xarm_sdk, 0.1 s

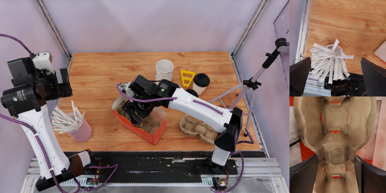R 174 66 217, 11 51 -85, 83 -53 -21, 59. L 212 365 370, 71 13 -70, 18 -98 0, 85. Camera -166 22 945, 52 2 -85, 0 -100 -2
right.set_servo_cartesian([174.0, 66.0, 217.3, -166.3, -28.6, 50.9])
right.set_gripper_position(586)
left.set_servo_cartesian([212.4, 365.4, 370.4, -179.8, -45.8, 10.0])
left.set_gripper_position(844)

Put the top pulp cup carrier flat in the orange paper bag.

right.set_servo_cartesian([186.0, 58.8, 216.0, -170.4, -31.0, 51.8])
right.set_gripper_position(356)
left.set_servo_cartesian([212.7, 365.5, 370.4, -179.8, -45.8, 10.0])
